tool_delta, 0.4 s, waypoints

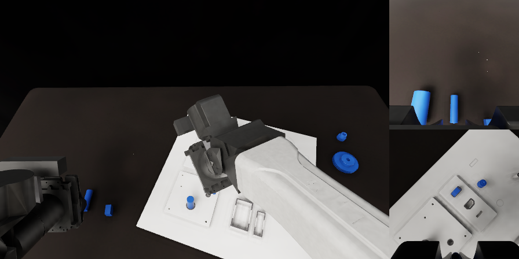R 39 489 204, -15 92 36, 91 -1 42, 9. L -263 501 165, -2 68 73, 100 2 2, 33. Camera 559, 0 80 59, 100 1 0

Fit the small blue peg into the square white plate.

R501493513501503499491 L492498500499499500501
